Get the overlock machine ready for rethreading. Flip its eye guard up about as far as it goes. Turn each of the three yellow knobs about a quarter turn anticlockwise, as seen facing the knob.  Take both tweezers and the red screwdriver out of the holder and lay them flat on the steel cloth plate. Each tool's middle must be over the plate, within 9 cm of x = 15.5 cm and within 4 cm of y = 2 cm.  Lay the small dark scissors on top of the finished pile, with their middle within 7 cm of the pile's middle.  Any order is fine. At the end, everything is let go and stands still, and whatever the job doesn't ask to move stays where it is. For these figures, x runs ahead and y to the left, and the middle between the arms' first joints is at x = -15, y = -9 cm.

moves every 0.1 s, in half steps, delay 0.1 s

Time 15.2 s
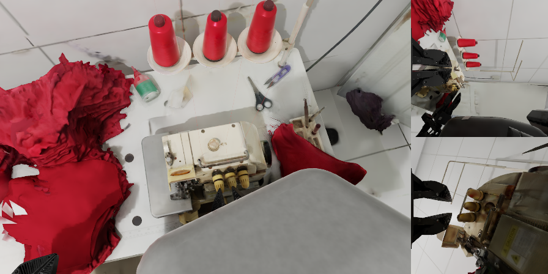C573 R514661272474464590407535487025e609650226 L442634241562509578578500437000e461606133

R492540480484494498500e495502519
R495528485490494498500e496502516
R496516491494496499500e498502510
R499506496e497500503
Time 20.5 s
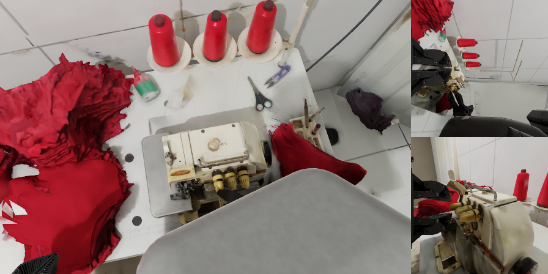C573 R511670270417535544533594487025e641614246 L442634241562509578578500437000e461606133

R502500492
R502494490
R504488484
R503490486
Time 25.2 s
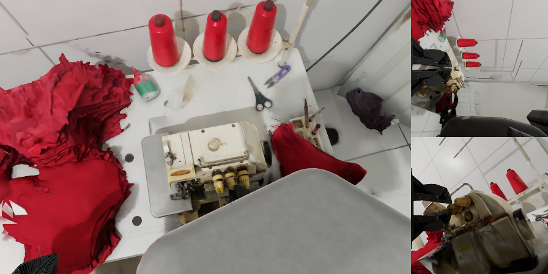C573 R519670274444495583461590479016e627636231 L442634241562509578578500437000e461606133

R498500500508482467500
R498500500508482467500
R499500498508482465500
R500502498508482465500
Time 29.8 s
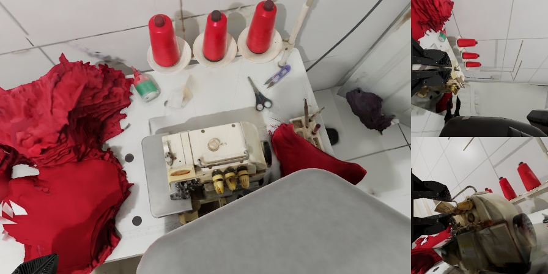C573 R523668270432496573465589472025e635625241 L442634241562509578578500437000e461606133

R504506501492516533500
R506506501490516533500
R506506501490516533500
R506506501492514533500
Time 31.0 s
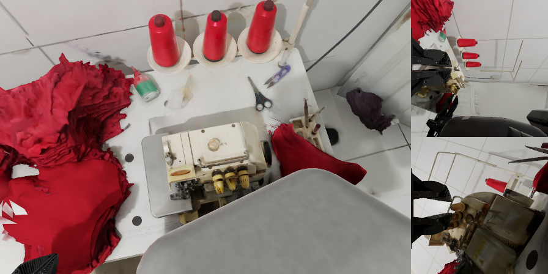C573 R526669274465476591414546478025e621641232 L442634241562509578578500437000e461606133

R500504510499504504488
R499500506500502502488e499502487
R500500502500500500490e501500488
hold
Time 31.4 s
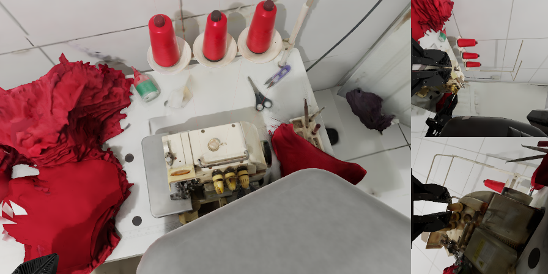C573 R526670275467476591412543479017e620642231 L442634241562509578578500437000e461606133

hold
hold
R500502500504498484506
R500502500505496470500
R500502500504496464500
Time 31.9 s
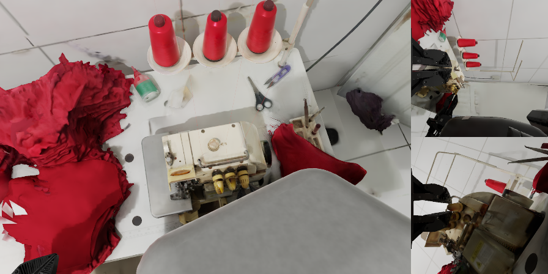C573 R526670275464477591416550480017e622641230 L442634241562509578578500437000e461606133

R500500500504494464500
R500500500504494464500
R502500500504494464500
R500500500506494464500
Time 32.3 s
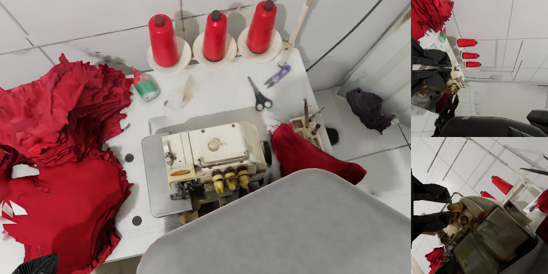C573 R526670275456484588433571479017e627637231 L442634241562509578578500437000e461606133

R500500500508494465500
R500500500508492465500
R500500500506490464500
R500500500506490464500
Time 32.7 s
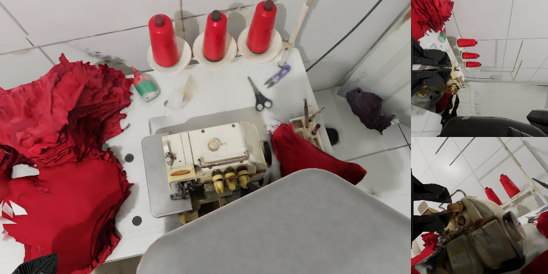C573 R526670275448492585455587481017e630633231 L442634241562509578578500437000e461606133

R500500500506492464500
R500500500508490467500
R500500498508488467500
R500500500506486466500
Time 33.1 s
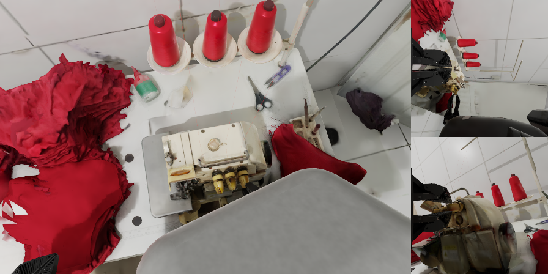C573 R526670275441501581480597484017e633630234 L442634241562509578578500437000e461606133

R500500500506486466500
R500500500506486466500
R498500500504486466500
R499502498504486466500
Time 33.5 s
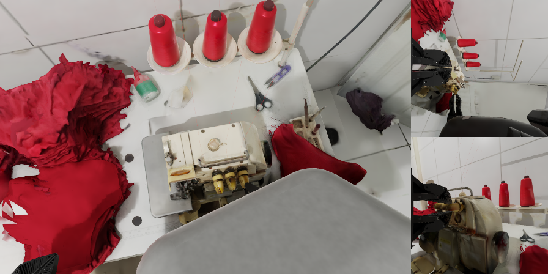C573 R526670275435513575506599488017e635626238 L442634241562509578578500437000e461606133

R500502498504484466500e518472510
R500502500501484467500e521464507
R500502500501484467500
R500500500502484466500
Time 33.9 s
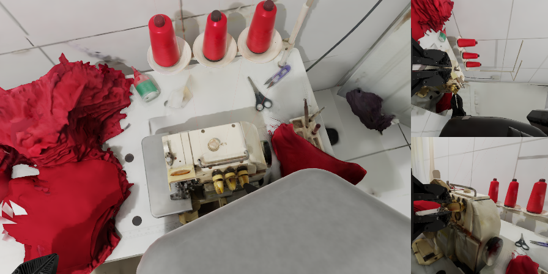C573 R526671275432528568531595492017e638621241 L442634241562509578578500437000e461606133

R500500500502484466500
R500500502501492480514
R501500502499498494508
R500500502500500500506
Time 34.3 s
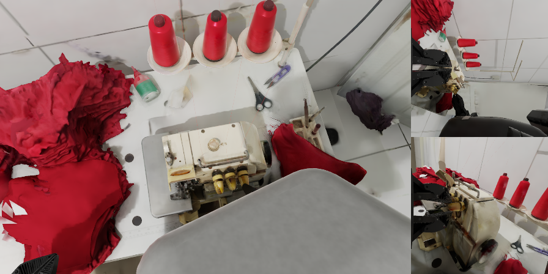C573 R526671275433540562549587496021e641615243 L442634241562509578578500437000e461606133

hold
hold
hold
R500498498
R499498494
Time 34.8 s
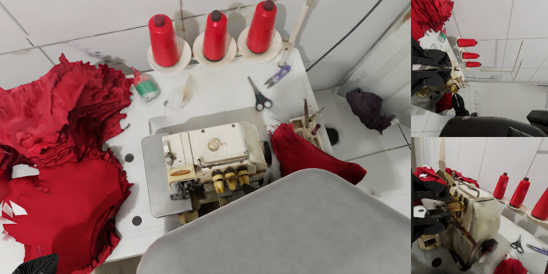C573 R526671275433540562549587496025e641615243 L442634241562509578578500437000e461606133

R500498490
R501502486
R503502486
R502502490
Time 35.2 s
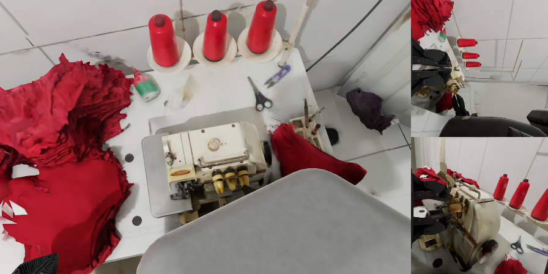C573 R526670274433540563548588497025e641616242 L442634241562509578578500437000e461606133

R503496486
R504490482
R504494484
R502500492
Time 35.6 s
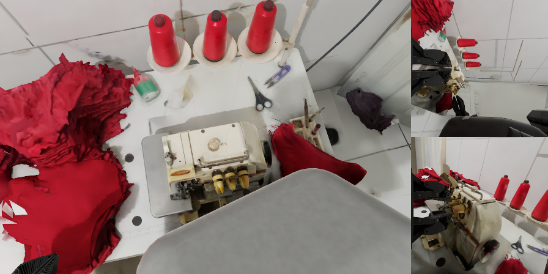C573 R526669271433540563548587497025e641615241 L442634241562509578578500437000e461606133

hold
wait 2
R514498501504500499500e508488494
R545488508518500494500e520462484
R578480508532496487500e532432477
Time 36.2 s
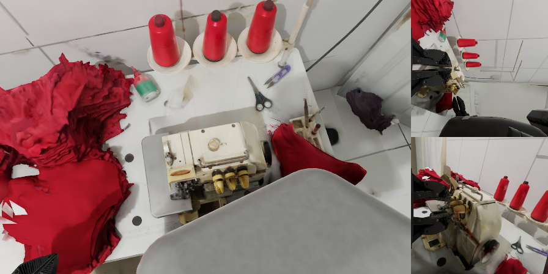C573 R528668271433538564548587499025e642613240 L442634241562509578578500437000e461606133

R586476491539488482500e534414479
R573478476535482481500e527418488
R547486476522484487500e515440497
R521496488508492494500e506470501
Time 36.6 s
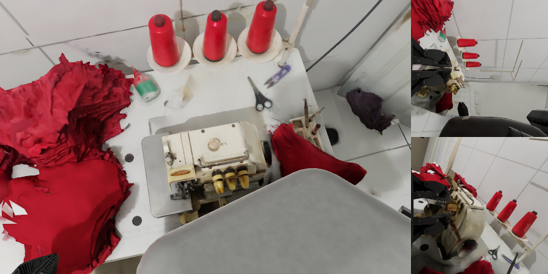C573 R542662269430528566555580524025e647600237 L442634241562509578578500437000e461606133

R505500497
hold
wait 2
R501506502503498497500e500502500
R504516511512496494500e498512500
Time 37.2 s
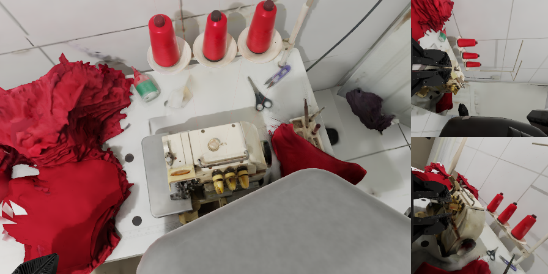C573 R544662269429528565556578528025e648598237 L442634241562509578578500437000e461606133

R506532526521496490500e494528499
R510546543530496486500e491542496
R519556562537498482500e487550493
R532564583542502477500e484556490
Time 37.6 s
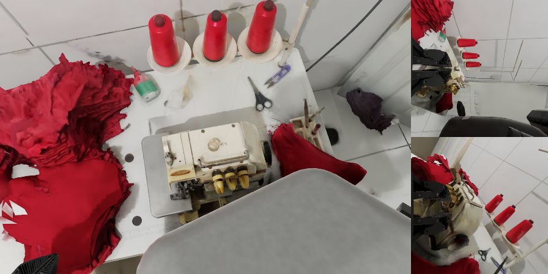C573 R545669275429523567561568541025e646603236 L442634241562509578578500437000e461606133

R544564605544508471500e480558487
R562562623544514469500e476558486
R579556629544520469500e473560483
R595548629541526466500e473556482
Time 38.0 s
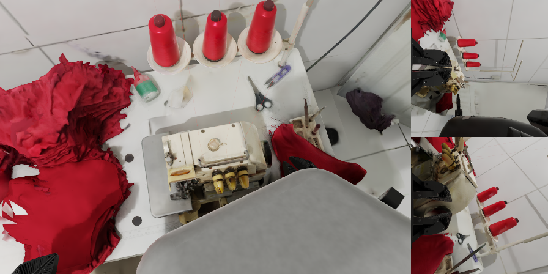C573 R555682296438514577575539553025e643614234 L442634241562509578578500437000e461606133

R606538619534528469500e474548480
R614530602527528471500e478540480
R607524578520526474500e479532483
R586518555515522481500e484524488
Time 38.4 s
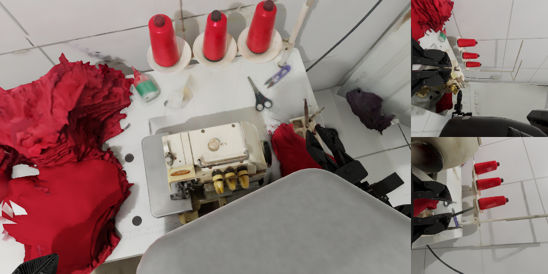C573 R576689318456507589589511543025e638624230 L442634241562509578578500437000e461606133

R554510531509514490500e490516491
R522504511503506495500e495506497
R505498503
hold
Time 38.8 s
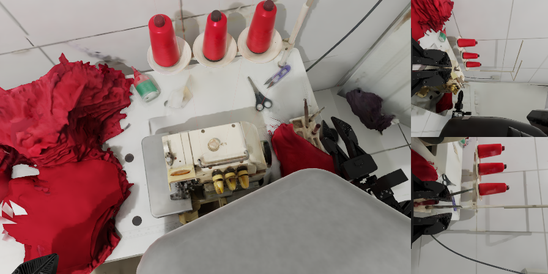C573 R586691324464505593593502536025e636626229 L442634241562509578578500437000e461606133

hold
hold
R497502505
R494504509
R492504519
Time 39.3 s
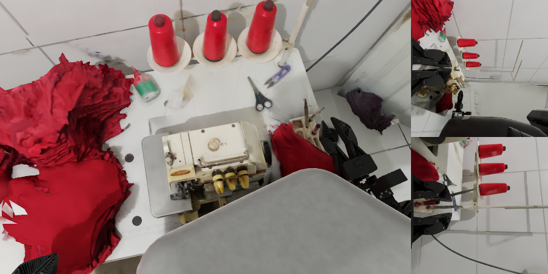C573 R586691324464506593593502536025e636627229 L442634241562509578578500437000e461606133

R493506523502500499500
R492504525
R493506523
R493504523
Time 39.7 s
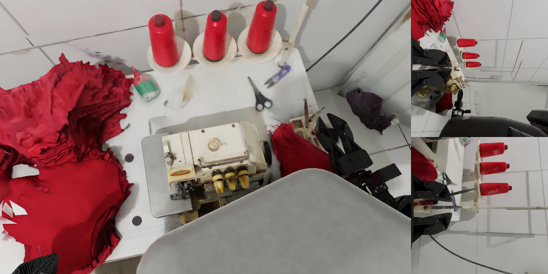C573 R584693327464505593593500536025e634629230 L442634241562509578578500437000e461606133

R493506523
R493504523
R493504523
R495502513500500500476
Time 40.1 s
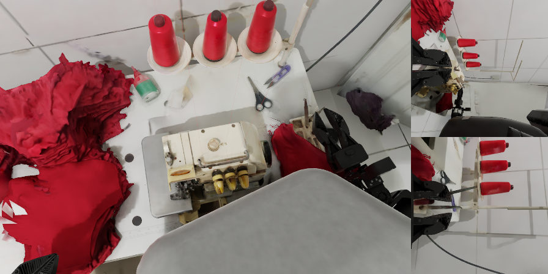C573 R583694331464505593593500536025e633630231 L442634241562509578578500437000e461606133

R499500506500500500476
R500502502500500500483
R500500502500500500494
R500500502500500500494
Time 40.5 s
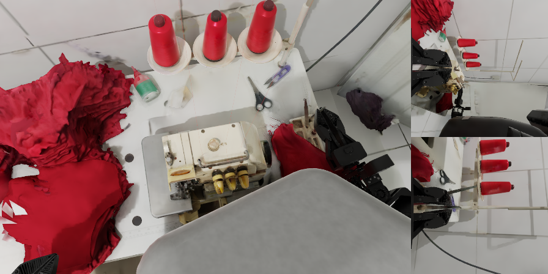C573 R582694332464505593593500536007e632631232 L442634241562509578578500437000e461606133

R500500502500500502494
R500488500
R500476500
R500468498
R501468496
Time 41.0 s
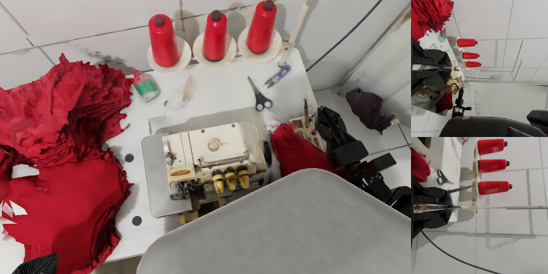C573 R582691333464505593593501536007e634629232 L442634241562509578578500437000e461606133

R501482496
R500482498
R503476497
R503468497
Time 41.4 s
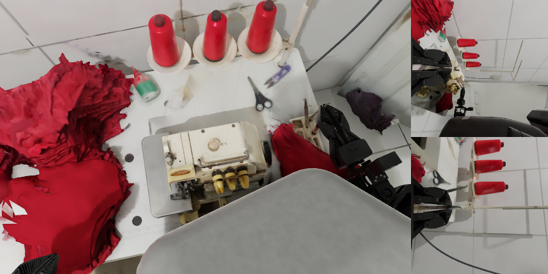C573 R582687332464505593593501536007e637625233 L442634241562509578578500437000e461606133

R501470496
R497482497
R497494497
hold
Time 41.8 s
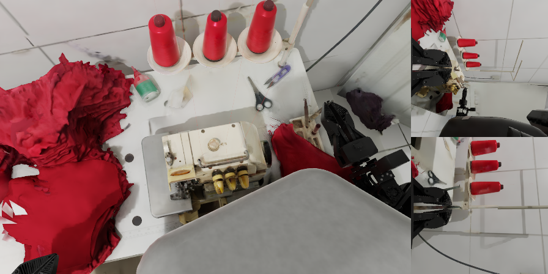C573 R583682332464505593593501536007e640620234 L442634241562509578578500437000e461606133

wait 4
R478442513514490501494e506486510
R420302525549460503494e519456533
R355146495587424504494e531416561
R402242490563446502494e521436544
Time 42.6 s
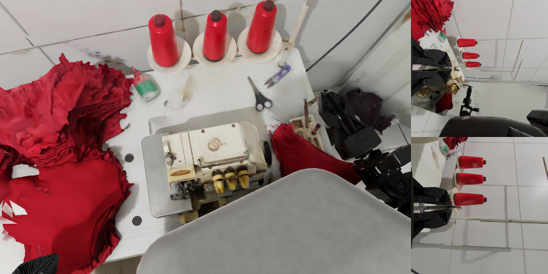C573 R571657332445485582584492554007e642615237 L442634241562509578578500437000e461606133

R392246409573434494494e519422543
R361238295592404482494e518396547
R414300355570434490494e512420536
R450394359555446486494e505436522
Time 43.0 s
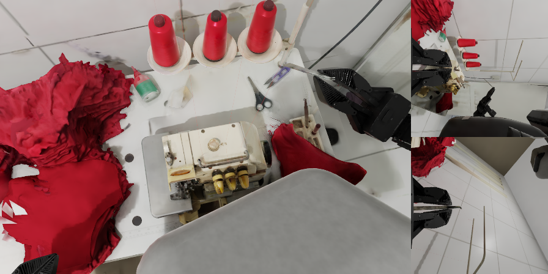C573 R547604309413458525545451575007e646598247 L442634241562509578578500437000e461606133

R462440362545452484494e503446515
R484452420528474492494e502462509
R497490485507496497494
hold
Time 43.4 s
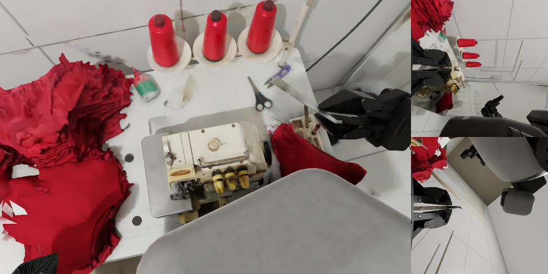C573 R541593289407463493522431569007e646588250 L442634241562509578578500437000e461606133

hold
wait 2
R490508491502496499494e498512500
R464530471512490493494e495534503
R428552448524484487494e488562507
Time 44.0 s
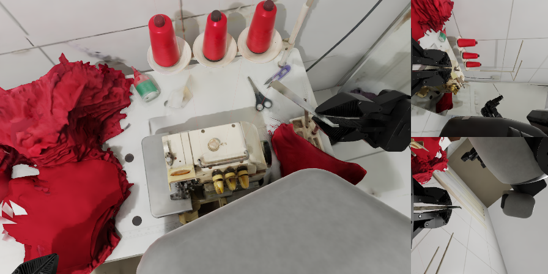C573 R539595287407466490519429567007e646591250 L442634241562509578578500437000e461606133

R396570427537476480494e478584517
R371578421549474476494e460600532
R354576429561476475494e442606548
R348562446569478475494e422602564
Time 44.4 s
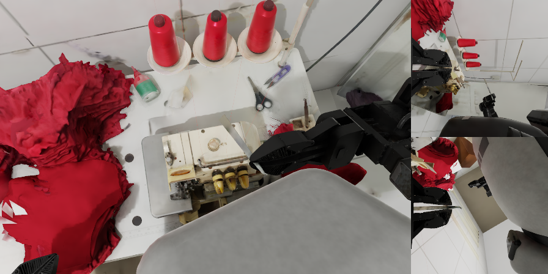C573 R516613273406490468495411545007e640607255 L442634241562509578578500437000e461606133

R349536469575486478494e406588579
R355506489573494484494e397566583
R370478501566500489494e395544580
R394458506557504495494e403524572
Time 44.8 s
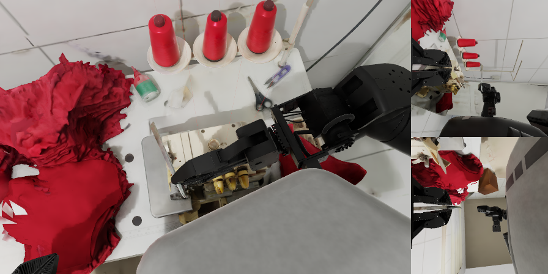C573 R487622270409525466475403496007e622623268 L442634241562509578578500437000e461606133

R421450502544504498494e421510556
R453462497527502500494e449502535
R481480495510500502494e478500515
R497496497
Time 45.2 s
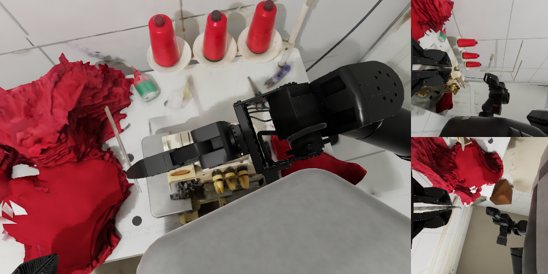C573 R473615271409534477473408472007e609626278 L442634241562509578578500437000e461606133

hold
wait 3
R493506504499500498494e493500504
R480524516496506491494e479502510
R460546532492512482494e461506518
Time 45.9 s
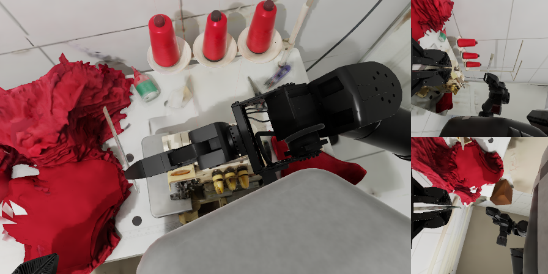C573 R472616271409535477471408473007e607626279 L442634241562509578578500437000e461606133

R447572535488514473494e441508525
R437598535484516461494e423506529
R439622525485518451494e410504533
R446638510488518444494e403498531
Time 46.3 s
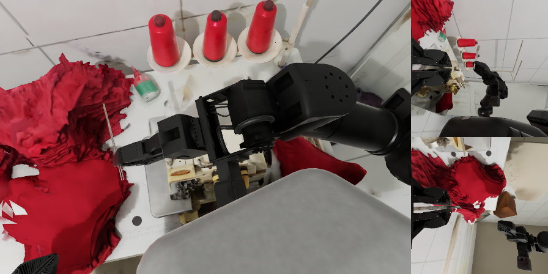C573 R462633279417554484448416486007e595628283 L442634241562509578578500437000e461606133

R462650495492516437494e395490529
R483650486495514431494e391482526
R506640481500514430494e393478518
R526622484506514431494e398474513
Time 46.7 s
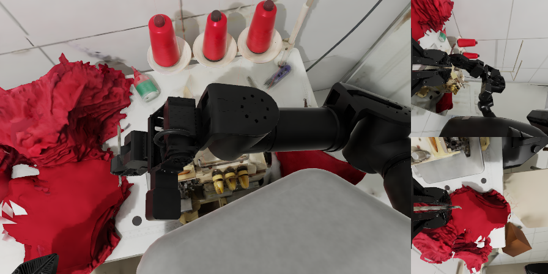C573 R457664279448585489415448500007e575626288 L442634241562509578578500437000e461606133

R540600489511514437494e408470507
R544576498513514443494e419470504
R541554501515512454494e433474499
R532534503512508466494e451480499
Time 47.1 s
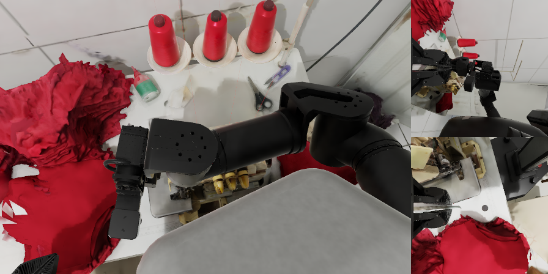C573 R465683277488599498401488509007e558621290 L442634241562509578578500437000e461606133

R519516505508504481494e471486500
R507504506504502493494e489492502
R501500504
hold
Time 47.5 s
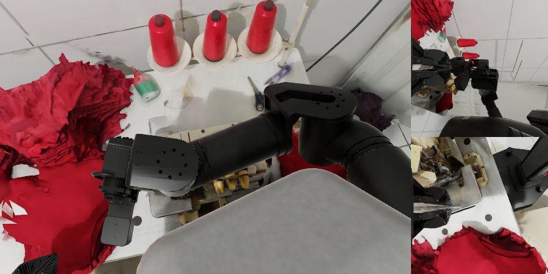C573 R469686277500600503401500512007e553619289 L442634241562509578578500437000e461606133

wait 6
R500504500
R502508500
R502512499
R503516497e498480510
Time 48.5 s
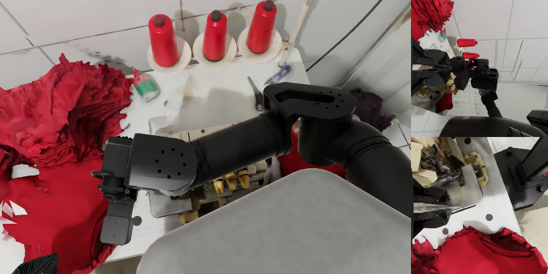C573 R469686278500600503401500512007e552619289 L442634241562509578578500437000e461606133

R504516499e497478512
R505512505
R504508501
R502506499500500500514
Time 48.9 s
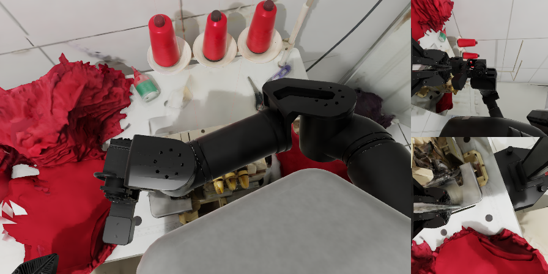C573 R469689278500600503401500512007e552617291 L442634241562509578578500437000e461606133

R503506497500500500509
R503504497500500500507
R502502499
R502502499
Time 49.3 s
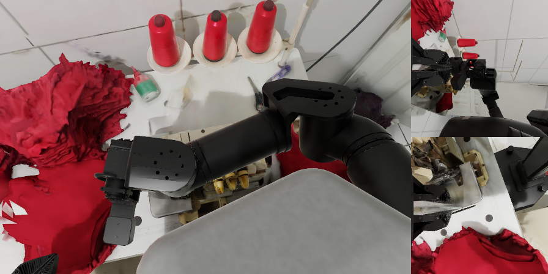C573 R469689278500600504401500511015e552617290 L442634241562509578578500437000e461606133

R502502499
hold
R500492498
R498484500
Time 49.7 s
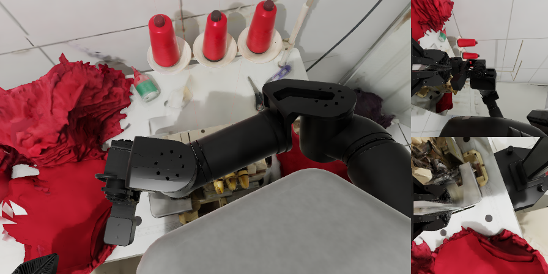C573 R469689277500600503401500511015e552617290 L442634241562509578578500437000e461606133

R496478501
R493474503
R494484501
R495494497
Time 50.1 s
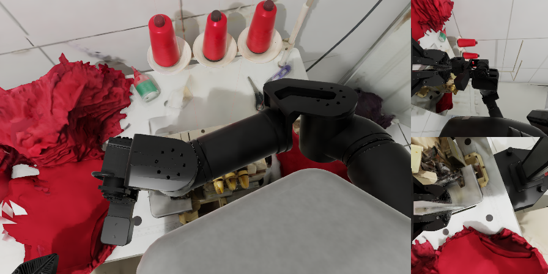C573 R469686278500600504401500512015e552617290 L442634241562509578578500437000e461606133

R497498497
hold
hold
hold
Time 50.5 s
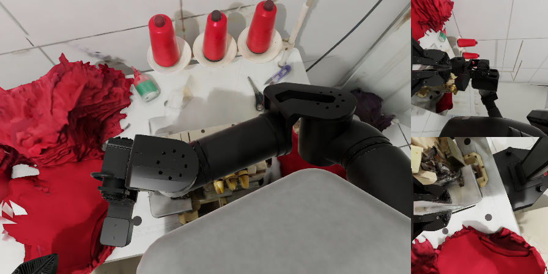C573 R469685277500600503401500512015e553619289 L442634241562509578578500437000e461606133

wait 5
R492494492497498505500e507508497
R472474471491494521500e523526491
R451446454484490542500e545550482
R445412452480490559500e567568468
